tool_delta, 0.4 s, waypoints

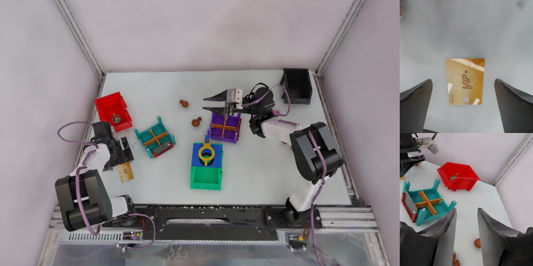R 5 706 528, -99 -11 5, 10 -46 88, 26. L -355 927 392, -14 94 32, 92 0 39, 75. Camera 968, -2 87 50, 100 3 0

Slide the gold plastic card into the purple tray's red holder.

R500500500500500500501 L498503528499503501501
